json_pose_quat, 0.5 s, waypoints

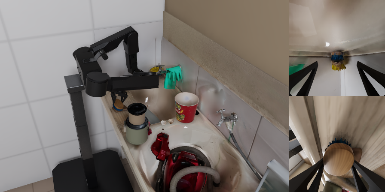R 186 69 270, -30 -24 -93, 94 9 -32, 65. L 501 292 310, 74 27 -62, -34 94 -1, 99. Camera -212 -1445 1393, 31 76 -56, 93 -38 0
{"right": {"position": [0.186, 0.069, 0.270], "rotation": [0.034, -0.647, -0.738, 0.190], "gripper": 0.065}, "left": {"position": [0.501, 0.292, 0.310], "rotation": [0.432, -0.158, 0.885, 0.074], "gripper": 0.099}}

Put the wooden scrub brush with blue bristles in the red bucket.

{"right": {"position": [0.208, 0.063, 0.324], "rotation": [0.050, -0.675, -0.720, 0.151], "gripper": 0.024}}
